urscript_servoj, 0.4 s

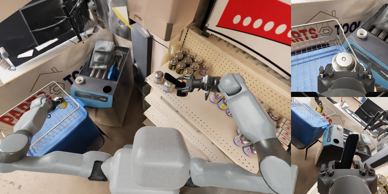R joints -59 -54 32 102 92 8 -56, 466 -160 221, 38 65 -65, 90 -11 42, 53. L joints 66 29 1 -85 -136 26 -8, 448 695 -78, 50 25 -83, 52 -85 6, 66. Camera -13 -2 945, 47 2 -89, 5 -100 0
servoj([-1.0260, -0.9472, 0.5511, 1.7851, 1.6121, 0.1333, -0.9801]) # right
rq_move(103) # right
servoj([1.1440, 0.5122, 0.0223, -1.4850, -2.3730, 0.4603, -0.1363]) # left
rq_move(68) # left

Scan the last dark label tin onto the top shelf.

rq_move(219) # right
servoj([1.0930, 0.6077, 0.0845, -1.6148, -2.3649, 0.4170, -0.0296]) # left
rq_move(184) # left
